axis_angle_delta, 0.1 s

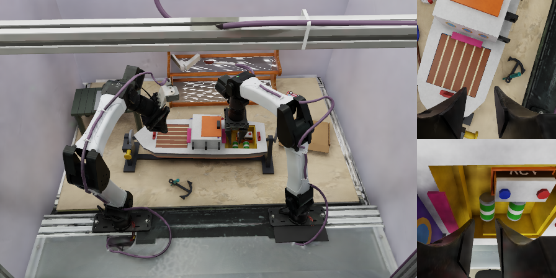R 258 -100 139, 2 2 -100, -5 -100 -2, 30. L 227 149 259, 19 -69 -70, -96 -28 1, 36. Camera -638 29 1172, 66 -2 -75, -4 -100 0

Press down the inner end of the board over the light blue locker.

right position: -0.6 -0.4 3.3; rotation: -0.61 0.79 -0.02 1.3; gripper: 2.9
left position: 0.0 0.0 0.0; gripper: 3.6
